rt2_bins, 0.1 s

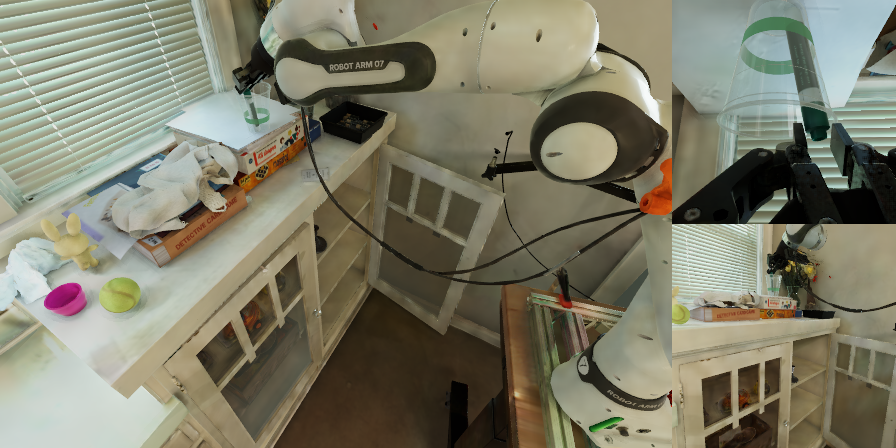R 856 -284 633, 72 -25 -65, 32 95 0, 25. Camera 427 396 932, 21 -69 -69, -96 -29 0

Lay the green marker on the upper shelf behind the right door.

0 128 128 128 128 128 128 254
